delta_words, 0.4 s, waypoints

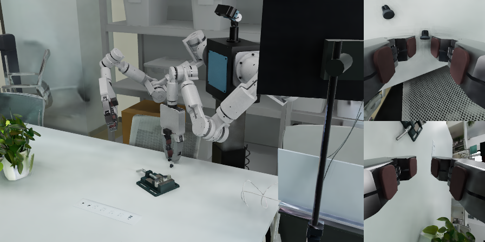R -345 692 1816, 20 51 -84, -23 -81 -54, 38. L -49 874 1833, 0 100 0, -60 0 80, 39. Camera 885, 0 34 94, 100 0 0

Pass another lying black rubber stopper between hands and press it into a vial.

R right 0 close 1 L right 1 down 3 away 1 tipaway 0 close 1
